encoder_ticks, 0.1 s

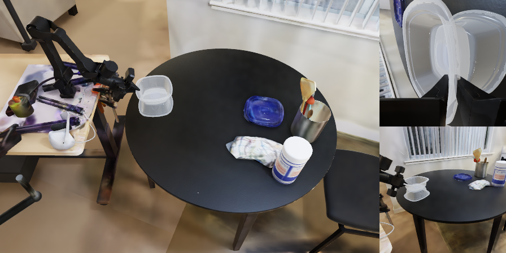R joints -9 88 22 28 -17 78, 353 -7 120, 80 16 -58, -57 -11 -81, 5. Camera 623 -980 1077, -1 62 -79, 100 1 0
1942,3045,2295,2372,1860,2932,5

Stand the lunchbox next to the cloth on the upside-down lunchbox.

1943,3068,2290,2397,1860,2934,0
